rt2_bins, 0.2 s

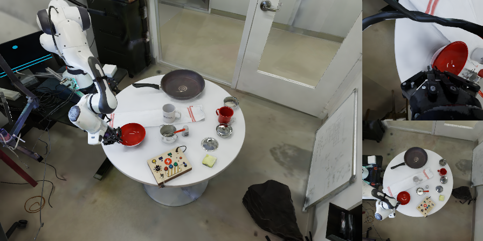R 491 -336 44, 27 32 -91, 48 77 41, 4. Camera 1063 -893 1061, -23 61 -76, 94 35 0

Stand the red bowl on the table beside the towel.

0 128 128 128 129 128 127 139
